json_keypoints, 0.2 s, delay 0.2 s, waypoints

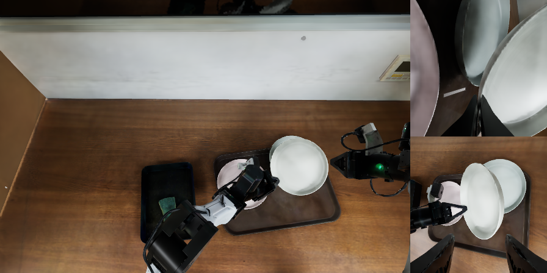R 367 -291 261, 43 38 -82, 20 -92 -32, 52. L 380 -156 65, 41 -77 -49, 20 -45 87, 4. Camera 75 59 933, 48 3 -88, 2 -100 -2
{"right": {"points": [315.2, -336.6, 359.1, 359.3, -257.6, 272.4, 374.0, -324.2, 249.1]}, "left": {"points": [330.1, -64.2, 124.5, 382.1, -161.4, 75.6, 377.4, -150.6, 54.9]}}

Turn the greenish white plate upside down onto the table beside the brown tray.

{"right": {"points": [305.0, -320.5, 368.3, 349.2, -238.9, 284.2, 369.1, -304.3, 261.9]}, "left": {"points": [331.2, -44.0, 152.5, 386.5, -145.5, 118.7, 385.0, -138.2, 100.2]}}
